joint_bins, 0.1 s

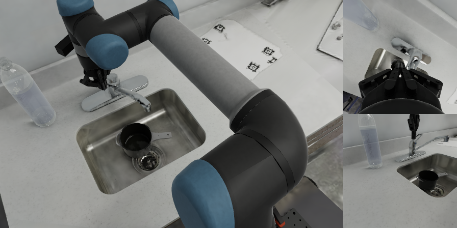R joints -179 -54 57 -93 -90 -24, 738 153 147, 0 0 -100, 43 -90 0, 1. Camera 194 277 816, 43 -30 -85, -57 -82 0

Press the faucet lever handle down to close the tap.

128 127 129 128 128 128 1
